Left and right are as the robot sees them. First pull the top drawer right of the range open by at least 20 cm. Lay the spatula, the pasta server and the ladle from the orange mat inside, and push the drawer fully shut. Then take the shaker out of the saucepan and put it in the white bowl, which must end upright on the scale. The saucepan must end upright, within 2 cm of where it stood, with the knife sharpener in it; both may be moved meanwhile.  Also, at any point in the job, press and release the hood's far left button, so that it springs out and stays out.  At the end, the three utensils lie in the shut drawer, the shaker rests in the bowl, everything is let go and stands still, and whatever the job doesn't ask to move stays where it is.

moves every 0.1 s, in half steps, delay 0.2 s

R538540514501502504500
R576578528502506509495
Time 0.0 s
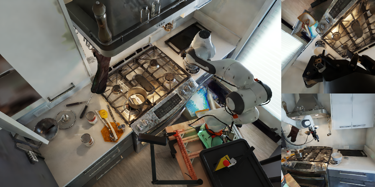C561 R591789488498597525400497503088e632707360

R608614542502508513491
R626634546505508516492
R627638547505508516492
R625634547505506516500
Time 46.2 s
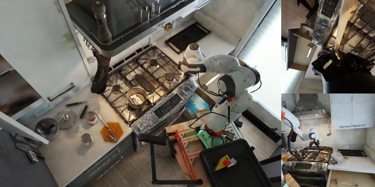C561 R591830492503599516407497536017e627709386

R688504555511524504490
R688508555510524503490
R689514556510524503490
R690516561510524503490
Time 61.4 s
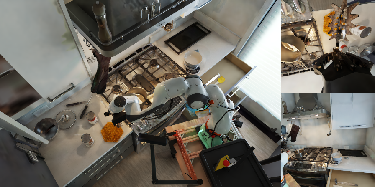C561 R441827387470594519419485444011e575734383

R513488500
R506496501
hold
R496506501
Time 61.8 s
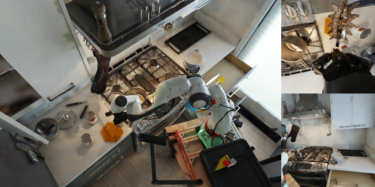C561 R444825386472594518418486444011e577731383

R496504501
R493504500
R493502500
R493502500
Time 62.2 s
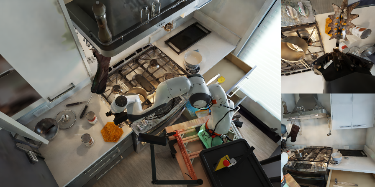C561 R445825386472594518418487444011e578731383

R493502500
R493502500
R493502500
R542502543498510497490
R593502588497520492490
R641502627494528489490
R676494646496532488490
R693488646499532488490
R698484639500532490490
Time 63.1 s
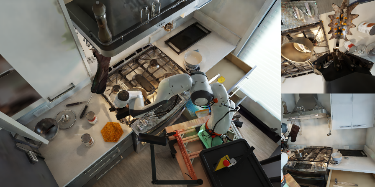C561 R451827395477596517414488451011e581729386

R698486632500532490490
R695488629498532491490
R691490630498532491490
R689490631498532491490
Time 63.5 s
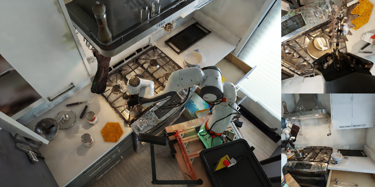C561 R480827422489598518405495468011e596719388

R688490629498534491490
R686492626497534490490
R688492619497534490490
R689492614496532488490
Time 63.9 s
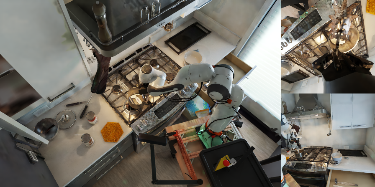C561 R506827444497599517401500485011e606714387

R692492604496532488490
R693492598496534488490
R695494592496534488490
R696496586496534488490
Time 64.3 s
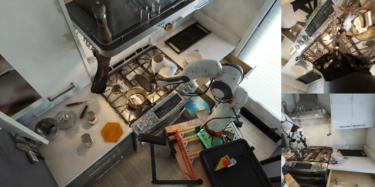C561 R534828464507599514400507503011e613712387

R698498579498532491490
R700498575501532494490
R704498567504530499490
R707498561508528501490
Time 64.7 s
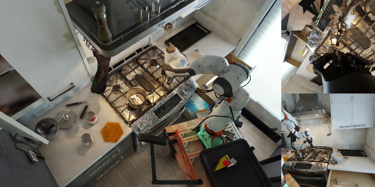C561 R563829480515599509403513520011e619711388

R707500553511526504490
R706502549515526506490
R705504542515526506490
R706506536515526506490
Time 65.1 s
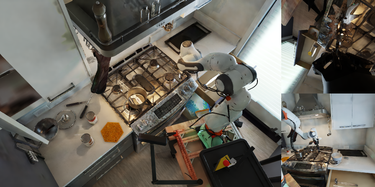C561 R591830490516598506407513534011e624710389

R706506529514524505490
R703508526514524505490
R702508524514524505490
R701512525513526508490
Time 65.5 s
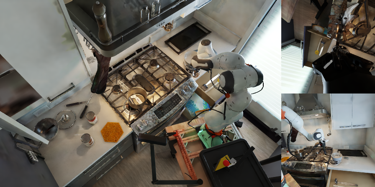C561 R624831497515599508413509548011e630709389

R700518528513526508490
R703522531512526506490
R703540539512528503490
R702558544511530502490
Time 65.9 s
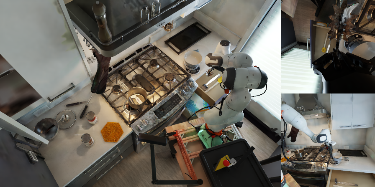C561 R660833499512599511421503561011e636710391

R685598544512526499490
R671632545510522497490
R635672541510514493490
R607698537510506490490
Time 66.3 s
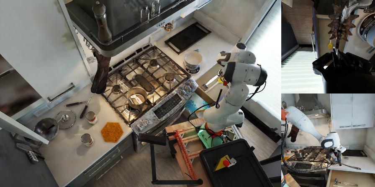C561 R689841501511598514431497573011e641715402

R567718533510502487490
R541726529510500487490
R525726527509500488490
R519724526510500490490
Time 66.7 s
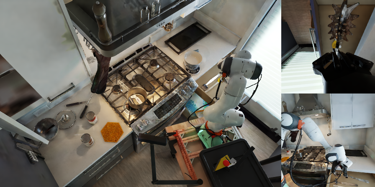C561 R704869503514598516435497576011e648729422

R519704526512500489490
R521686524513500490490
R521642524511500492490
R519602526510500493490
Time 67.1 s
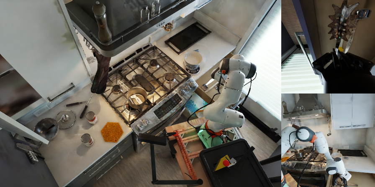C561 R705902503518597518435498576011e656750437

R516566528509500496490
R513546528508500497490
R508524524508500497490
R507510520508500497490
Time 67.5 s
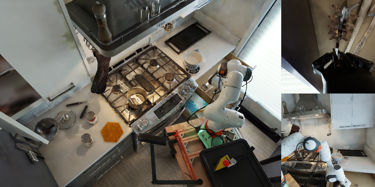C561 R706919503520596519435498576011e660766442

R505502514506500498490
R503498510506500498490
R502498509
R502498509
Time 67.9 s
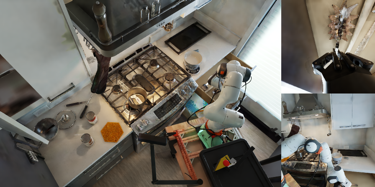C561 R707922505521596520435498576011e660770443

R502498506
R502498503
hold
hold
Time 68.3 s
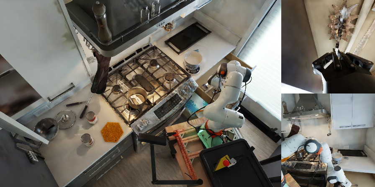C561 R707922506521595522435497576011e661770443

hold
hold
hold
R499500498500498500520
R499500498500500500520
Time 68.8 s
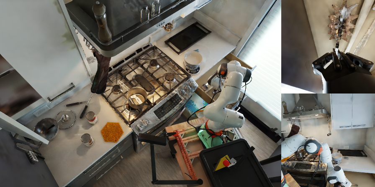C561 R707921506521595523435497576011e661770443

R499500498500500500519
R499500498500500500510
hold
hold
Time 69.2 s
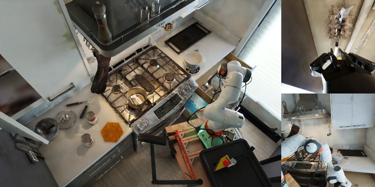C561 R707921506521595523435497576029e661770443

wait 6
R498446494499500508500
R498392491498500517500
R498338484498498524500
R497300475495498531500
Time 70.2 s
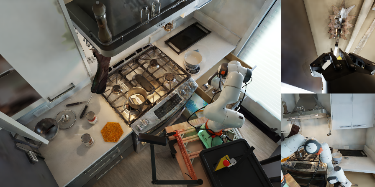C561 R707920506521595524434496575030e663768441

R506296448495494536500
R514306425495492541500
R536358391502490543488
R530414403504492532488
